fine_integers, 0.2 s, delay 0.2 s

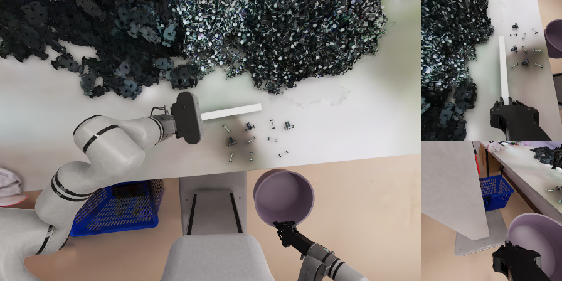R -60 -223 -13, 10 50 -86, 98 -19 0, 2. L 325 79 43, 4 -23 -97, -99 -15 0, 19. Camera 363 7 628, -17 0 -99, -2 -100 1
-6019,-22320,-1320,-21153,-17386,-5822,232,32482,7937,4338,22562,-19472,2658,1873

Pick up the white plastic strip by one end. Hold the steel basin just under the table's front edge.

-5917,-22226,-3987,-21187,-17374,-5852,0,32455,7952,4026,22534,-19493,2643,0
